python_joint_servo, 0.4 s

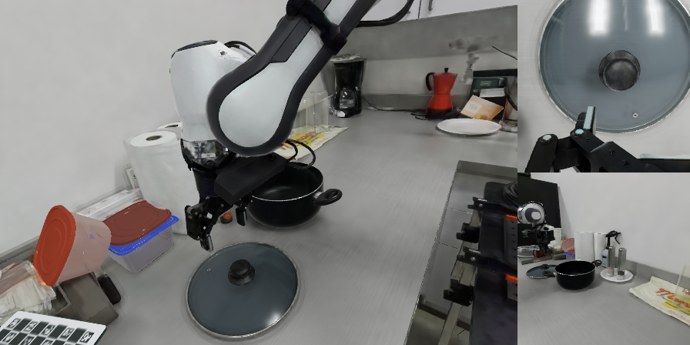R joints 31 38 0 -99 -1 139 33, 584 349 141, 2 3 -100, 1 100 3, 84. Camera 248 597 473, 61 -66 -44, -77 -63 -12
arm.servo_j([0.539, 0.657, -0.006, -1.732, -0.025, 2.422, 0.575])
arm.gripper.move(0.084)

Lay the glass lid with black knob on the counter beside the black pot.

arm.servo_j([0.544, 0.605, -0.011, -1.788, -0.031, 2.392, 0.579])
